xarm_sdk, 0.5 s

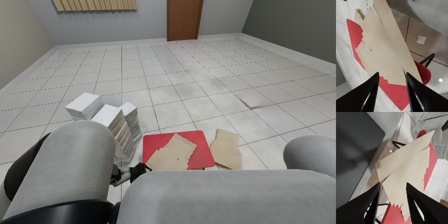R 210 -5 78, 46 48 -74, 60 45 66, 44. L 295 173 97, 26 -62 -74, -25 70 -67, 45. Base. Camera 63 60 835, 70 -1 -71, -1 -100 0
right.set_servo_cartesian([210.3, -5.0, 77.9, 138.3, -4.7, 130.8])
right.set_gripper_position(413)
left.set_servo_cartesian([295.4, 173.1, 97.2, -138.2, 1.8, -159.2])
left.set_gripper_position(425)
base.move(0.0, 0.0, 0.0)

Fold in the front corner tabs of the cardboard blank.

right.set_servo_cartesian([207.9, -3.9, 62.5, 138.4, -5.0, 130.6])
right.set_gripper_position(428)
left.set_servo_cartesian([300.8, 174.4, 99.6, -138.1, 2.4, -159.0])
left.set_gripper_position(429)
base.move(-0.1, 0.1, 0.0)
